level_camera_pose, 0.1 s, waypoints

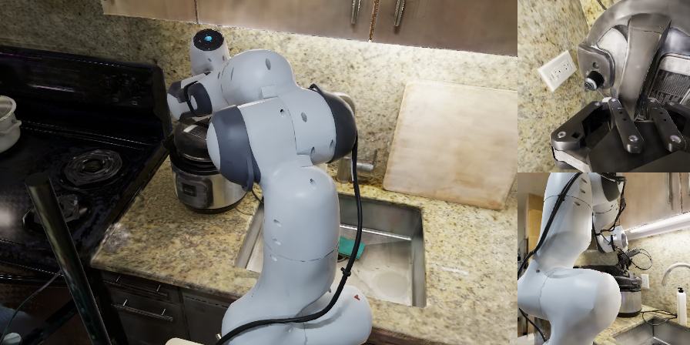R -139 645 1092, -8 84 53, -51 43 -75, 26. Camera 1098, 0 62 78, 100 0 0
R465661523492584553449543425026

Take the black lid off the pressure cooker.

R464647516492583555449543426000
